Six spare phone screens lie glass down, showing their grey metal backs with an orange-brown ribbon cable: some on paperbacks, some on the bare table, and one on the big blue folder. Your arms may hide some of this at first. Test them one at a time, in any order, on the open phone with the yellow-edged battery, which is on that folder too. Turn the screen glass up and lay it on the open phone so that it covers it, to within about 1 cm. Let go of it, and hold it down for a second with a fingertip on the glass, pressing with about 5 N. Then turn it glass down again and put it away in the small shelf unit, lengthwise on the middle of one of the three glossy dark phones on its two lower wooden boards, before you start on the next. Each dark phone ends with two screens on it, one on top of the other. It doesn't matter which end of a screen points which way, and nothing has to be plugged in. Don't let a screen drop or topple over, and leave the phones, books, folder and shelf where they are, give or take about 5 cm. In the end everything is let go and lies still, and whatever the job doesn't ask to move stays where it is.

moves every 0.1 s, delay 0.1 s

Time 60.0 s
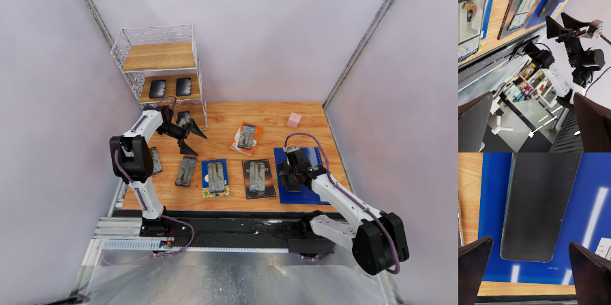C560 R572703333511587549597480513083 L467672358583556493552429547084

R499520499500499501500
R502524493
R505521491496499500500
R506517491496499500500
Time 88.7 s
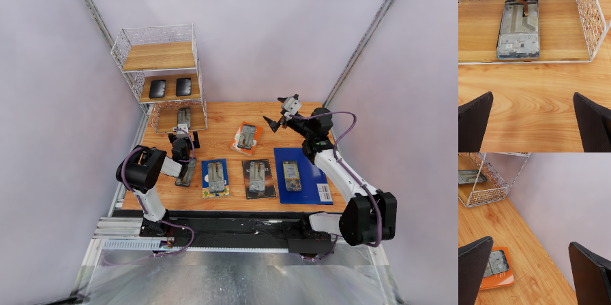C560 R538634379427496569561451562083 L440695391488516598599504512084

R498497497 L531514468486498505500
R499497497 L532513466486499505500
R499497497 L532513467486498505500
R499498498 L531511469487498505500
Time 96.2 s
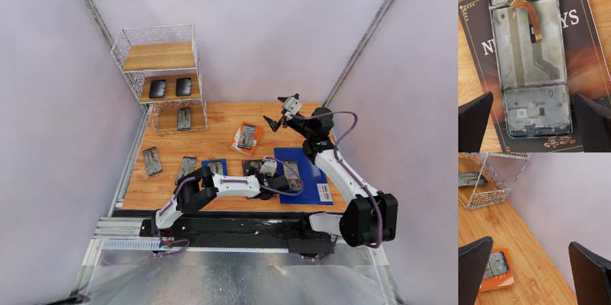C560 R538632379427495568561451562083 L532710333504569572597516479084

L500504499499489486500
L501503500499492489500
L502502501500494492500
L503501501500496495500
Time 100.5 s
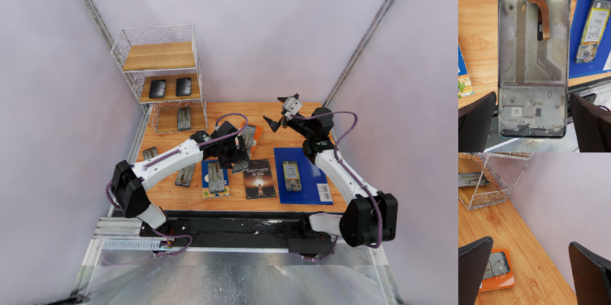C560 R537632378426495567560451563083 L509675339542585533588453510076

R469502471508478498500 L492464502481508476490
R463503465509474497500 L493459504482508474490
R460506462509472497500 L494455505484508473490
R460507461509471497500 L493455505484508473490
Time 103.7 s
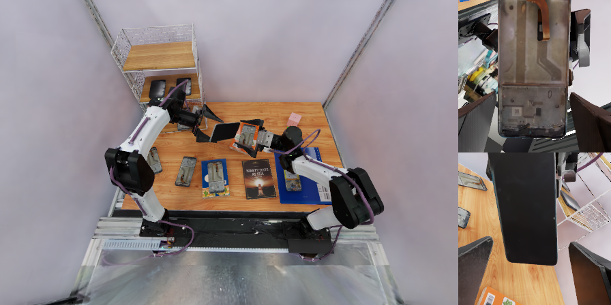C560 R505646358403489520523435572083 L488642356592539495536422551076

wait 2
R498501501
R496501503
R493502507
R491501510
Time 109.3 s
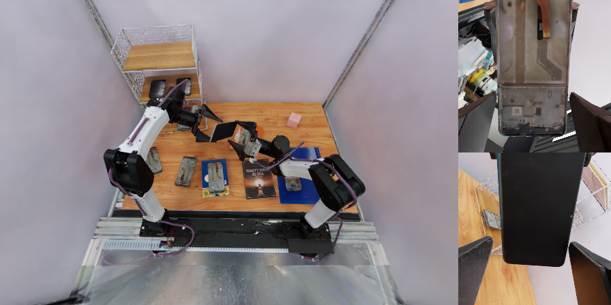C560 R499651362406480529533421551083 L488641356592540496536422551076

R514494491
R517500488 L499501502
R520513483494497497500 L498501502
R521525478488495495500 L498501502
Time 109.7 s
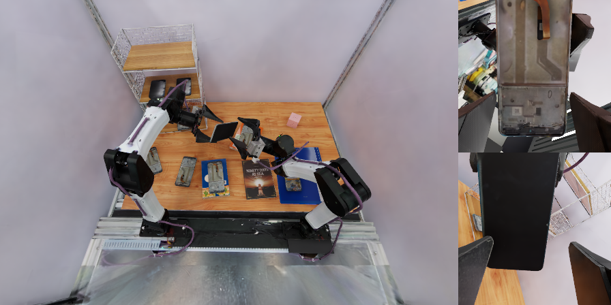C560 R502645361407476529536419547083 L488641355592540495536423552076

R519519481482491493500 L499501502
R516509485478487492500 L499500502
R514504488473484491500
R512503489470482490500
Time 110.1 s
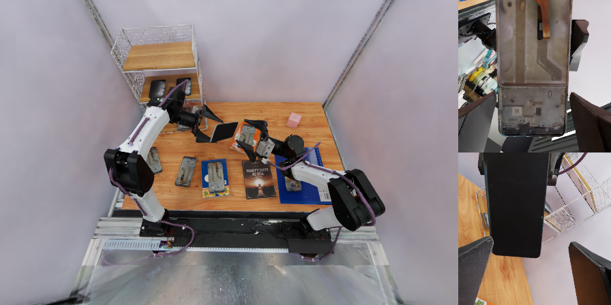C560 R507643357406479527532422553083 L488642355592540495536423552076

R509499496476487492500
R508498503482492495500
R497511505488497498500
R489521506492500500500
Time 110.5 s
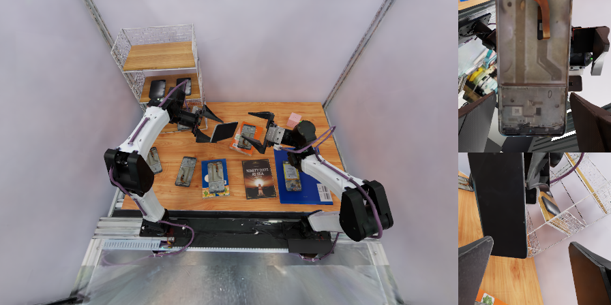C560 R512634357403486520524429566083 L488642355592540495536423552076

R486528505494501500500
R487532505494501500500
R492533506493501499500
R495534504493501498500
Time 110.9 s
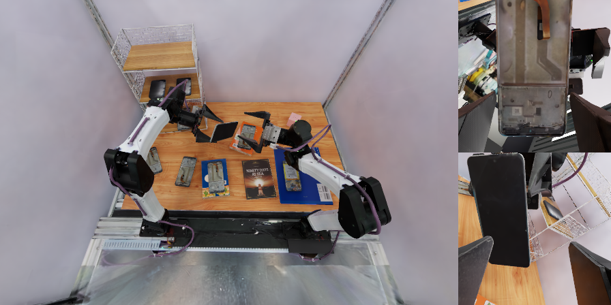C560 R508634357403486519524430567083 L488642355592540495536423552076

R495535503492500498500
R494536501492500497500
R494536501492500497500
R494536501492500497500
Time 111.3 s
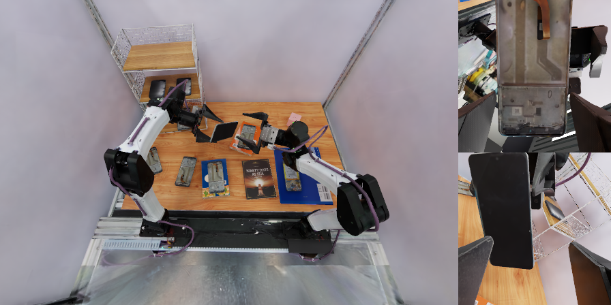C560 R506636357403485520524430567083 L488642355592540495536423552076

R496535502492500497500
R498534503493500497500
R499531503493500497500
R500529502494500497500
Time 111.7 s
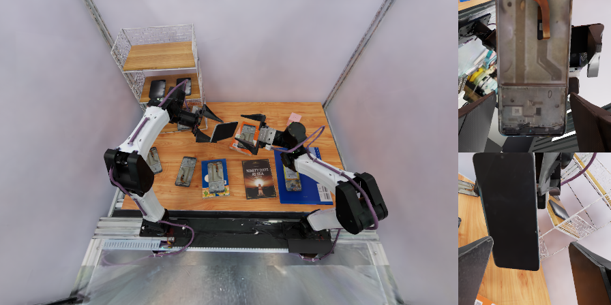C560 R505638357403486519524431569083 L488642355592540495536423552076

R500529501494500498500
R500528502494500498500
R500526502494500498500
R500514501496500499500
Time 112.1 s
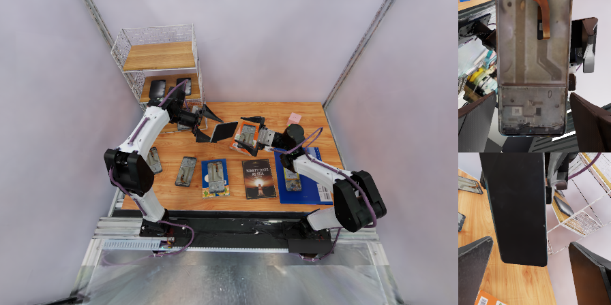C560 R505643357403488520523433571083 L488642355592540495536423552076

R501503499
R501498499
R501498499
hold
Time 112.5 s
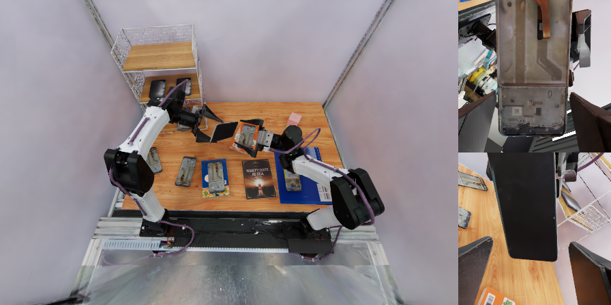C560 R505645357403489520522435572083 L488642355592540495536422552076

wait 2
R499499502
R497499503502500500500
R493500506
R489501509503499501500
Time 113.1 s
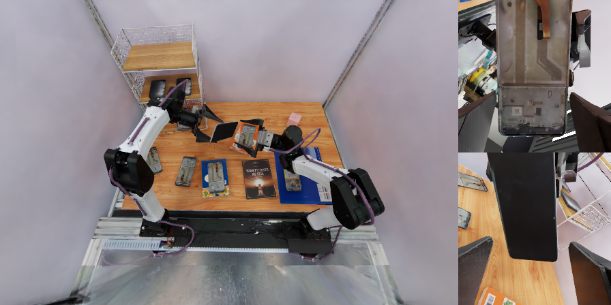C560 R505645357403489520522435572083 L488642355592540496536422552076

R486502511503499501500
R484500513504499502500
R485492512506499502500
R485488512507499503500
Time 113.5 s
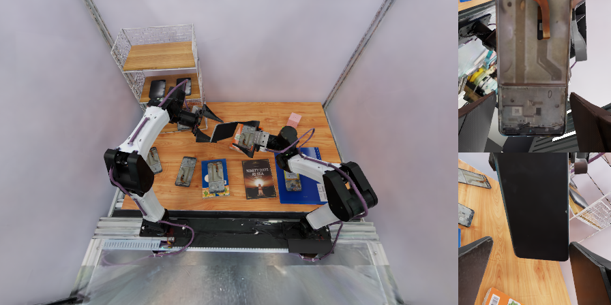C560 R503650359402490520521436574083 L488642355592540496536422552076

R488489508506499503500
R489491505506499502500
R491492503507501502500
R491491502509502503500 L501500498
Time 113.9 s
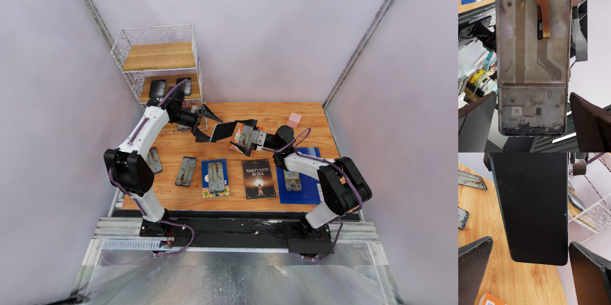C560 R500651362403488519522435573083 L488642356591541497536422552076

R491492503515504504500 L501500498
R492494503519506504500 L501500497
R495499504520508503500 L501500497
R497503505518509503500 L501500497
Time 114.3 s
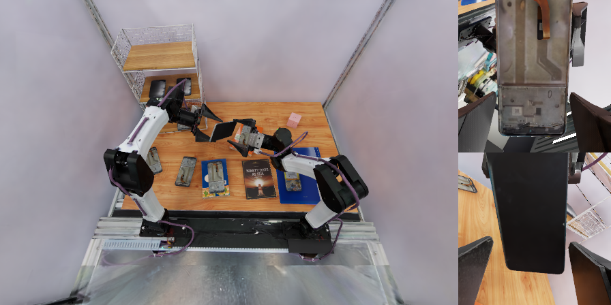C560 R498649362404483521526429565083 L487642356591540497536422551076

R498501504516508503500 L501500497
R499500504514507502500 L501500497
R500500503510505501500 L501500497
R500500502508504501500 L501500498
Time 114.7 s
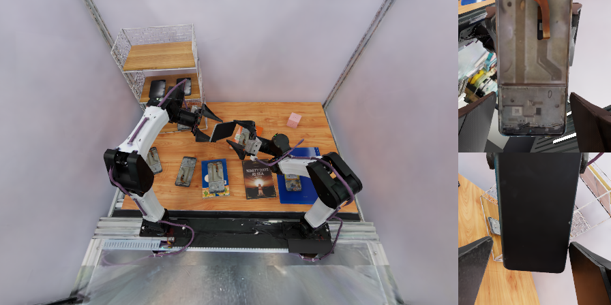C560 R497651362406478525532423555083 L488642356591540497536422551076

R499500501505502500500
R498502501504501500500
R498502501
R498502501
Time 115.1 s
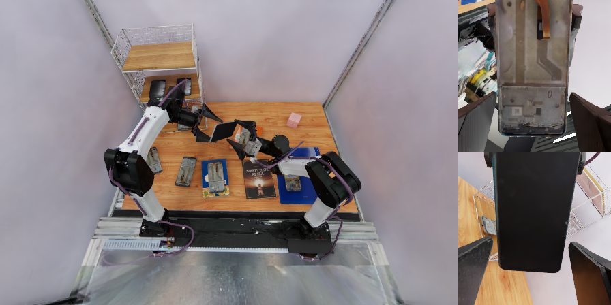C560 R498650363406476526534421551083 L488642356591540496536422551076

R498503501
R498502501
R498501500
hold
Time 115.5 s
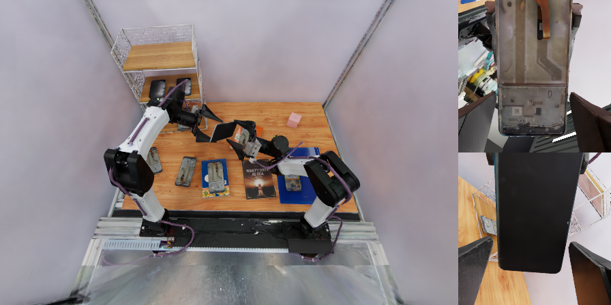C560 R498651363406477525533420550083 L488642356592540496536422551076

hold
hold
hold
R500498501499501500478
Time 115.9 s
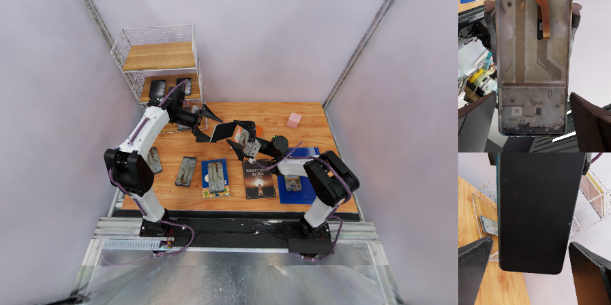C560 R497651363406477525533420549083 L488642356592540496536422551076

R500498502499500500478
R500498501499500500483
R500498501499500500486
R500499501499500500486
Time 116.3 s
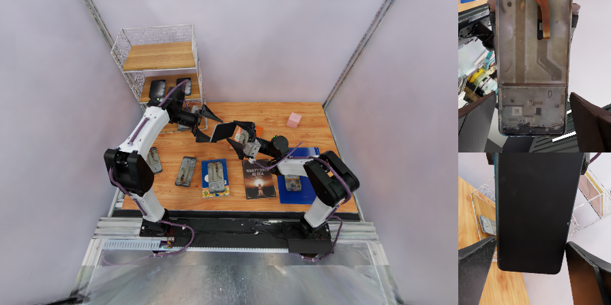C560 R497651363406476526534419549076 L488642356592540496536422552076

R500498501499500500486
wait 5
L499499500500500500514
L499499500500500500509
L499499500500500500508
R500494500
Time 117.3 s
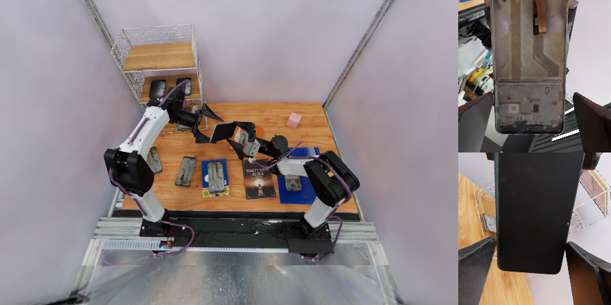C560 R497652363406478526533420551076 L488642356592540496536422552083

R501492499503500501490
R501492499504500501490
R501492498504500501490
R501492499504500502490
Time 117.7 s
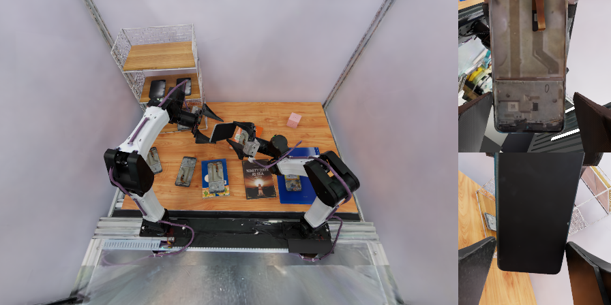C560 R497653363406479527532421552076 L488642355592540495536423552084

R501492499504500501490
R501493498503500501490 L498501502
R501493498503500501490 L496501502501501501500
R507495498501501501490 L491502506
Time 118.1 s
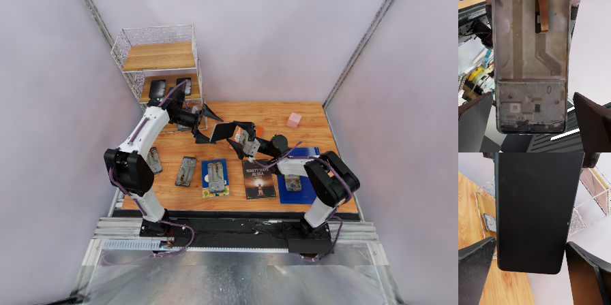C560 R497652363406478526533421551076 L488642355592540495536423552084

R512497498499502501490 L485504511
R516506497493506500490 L479519515501501504500
R518516495487508499490 L472533516501500507500
R515524495485508498490 L477532511501501507500
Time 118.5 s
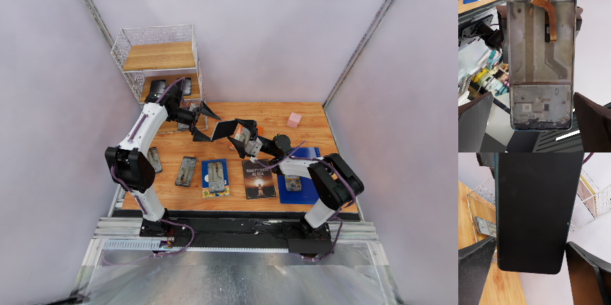C560 R499647362407475527536420548076 L484642358591540495537421549084

R514533498481509497490 L478538505501502508500
R512538500478510497490 L479543501502503509500
R512543498476511497490 L476550500501502510500
R509539497478509497490 L480548499499502510500
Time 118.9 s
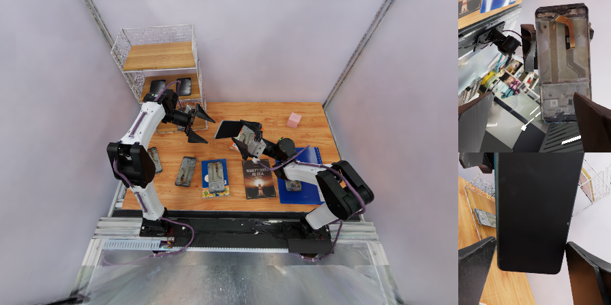C560 R504648361410477537541424551076 L479649359590544495541421546084

R512539497478511497490 L477552500499501511500
R515541498476512496490 L476553501500501511500
R517543497476513496490 L475553500501501511500
R520546494473515496490 L476549501500501509500
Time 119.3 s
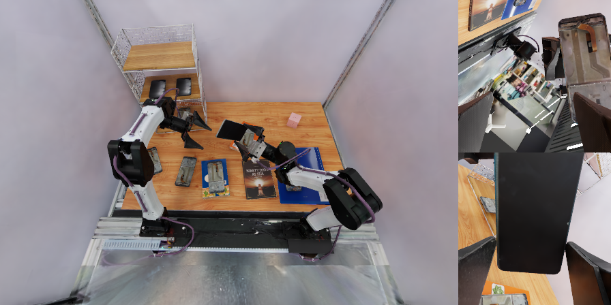C560 R507651360414482548546431556076 L473659358587550495546424546084

R523550493471517496490 L479543501498500508500
R526554489468518496490 L485533500498501506500
R528555488467519496490 L490525500497500505500
R530556487466520496490 L493519500498501504500
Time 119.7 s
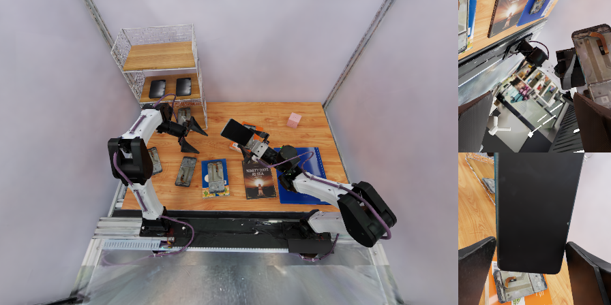C560 R513655358422492562554442560076 L468667359585553495549426547084

R530558485466521495490 L494517500498500504500
R531560484466520495490 L494516499498500504500
R531561483466520495490 L495516500497500504500
R531560483466520495490 L495514500497500503500
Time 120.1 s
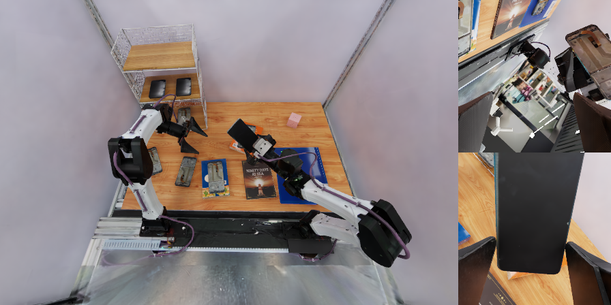C560 R520660354434507575566456561076 L468669358584554495550427546084

R531558481467520495490 L497510500498500502500
R529553480468519495490 L498505499
R529544481471519496490
R527536482472520497490 L500498500
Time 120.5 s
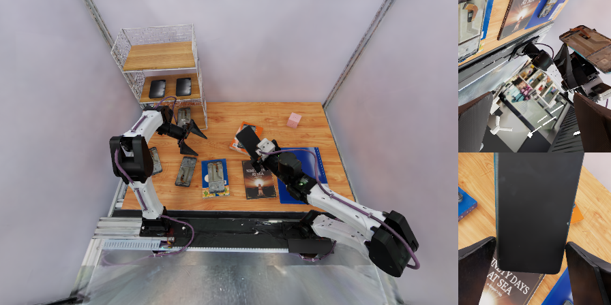C560 R528671350449529581575470559076 L467672358583556493552429548084

R526531482474520498490 L501497500
R526530481474520498490 L501497500
R527531480474520498490 L500497500
R528531479474520498490 L500497500
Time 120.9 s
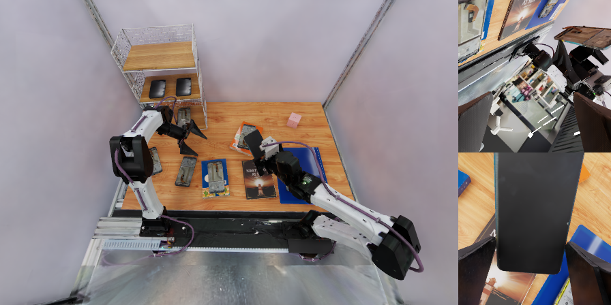C560 R535676346463546581585481550076 L467672358582556493552429548084

R528530479474520498490 L501497500
R529530479474520498490 L501498500
R529530479474520497490 L501498500
R530531479473521496490 L500498500
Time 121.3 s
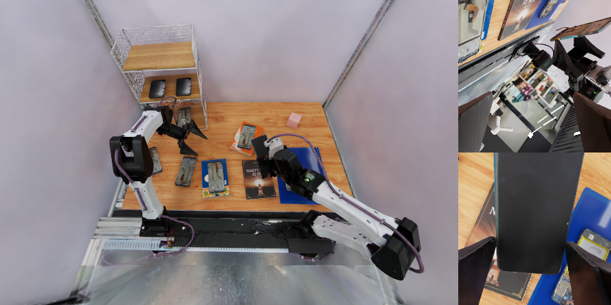C560 R541680341475560575592491538076 L467672358582556493552429548084

R529532478472520496490 L500498500
R530531477473520496490 L500498500
R530530476473520496490 L500498500
R525528479475518497490 L500498500
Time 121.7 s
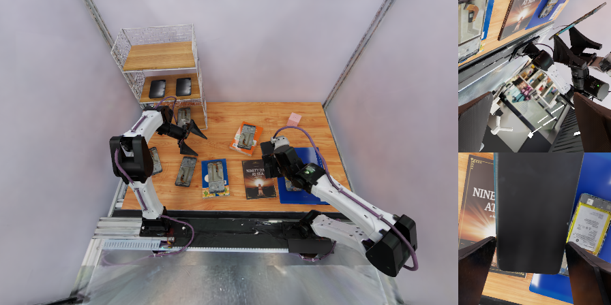C560 R548685338489575566598496522076 L467672358582556493552429548084

R521526483476517499490 L500498500
R515527487481513499490 L500498500
R511527489485510500490 L500498500
R507526490489506500490 L500498500
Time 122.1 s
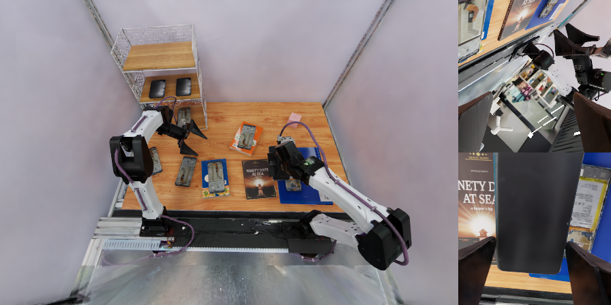C560 R555689337499584555600497506076 L467672358582556493552429548084

R504523490491504500490
R504524489491502499490 L501498500
R505526487490502498490 L501498500
R506529485489501497490
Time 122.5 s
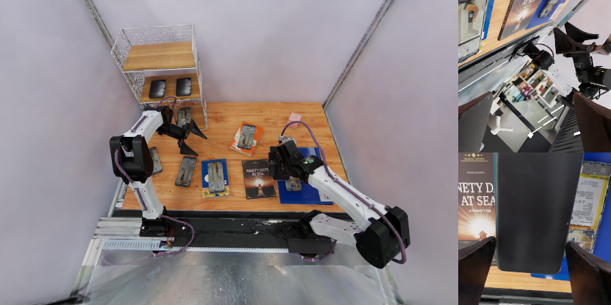C560 R555690337499584554600499503076 L467672358582556493552429548084

R507531483489501497490
R507531483489501497490
R506528484490501497490
R506524486490501497490
